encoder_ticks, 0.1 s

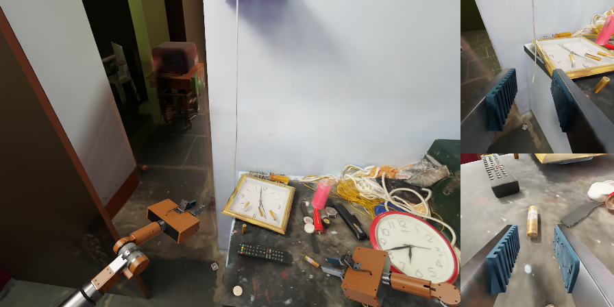R joints 123 -31 -155 -90 117 20 -65, 424 -328 41, 52 63 -57, 77 -63 0, 31. L joints -95 -81 129 -100 -4 29 -7, 594 127 127, 76 -56 -34, -59 -80 0, 33. Torso joints 232. Base. Camera 55 2 774, 80 0 -60, 0 -100 0
3446,1695,286,1024,3376,2270,1305,31,964,1125,3512,907,2008,2378,1969,33,232,0,0,2048

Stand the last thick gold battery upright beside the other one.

3446,1694,285,1024,3370,2270,1311,24,964,1125,3512,907,2008,2378,1969,32,232,0,0,2048
